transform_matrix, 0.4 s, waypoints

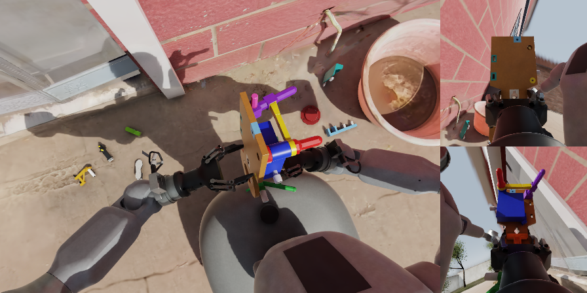R 280 2 475, 25 83 50, 92 -4 -38, 60. L 295 31 509, 4 -98 21, -92 4 38, 72. Camera 312 99 1142, 5 -2 -100, -32 -95 0
right matrix: 0.295 0.923 0.247 0.280 -0.560 -0.042 0.827 0.002 0.774 -0.383 0.505 0.475; gripper: 0.060
left matrix: 0.385 -0.922 0.040 0.295 0.209 0.044 -0.977 0.031 0.899 0.384 0.209 0.509; gripper: 0.072

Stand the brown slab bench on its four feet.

right matrix: 0.296 0.923 0.248 0.280 -0.560 -0.042 0.827 0.002 0.774 -0.383 0.505 0.475; gripper: 0.024
left matrix: 0.384 -0.922 0.039 0.295 0.206 0.045 -0.977 0.031 0.900 0.384 0.208 0.509; gripper: 0.031
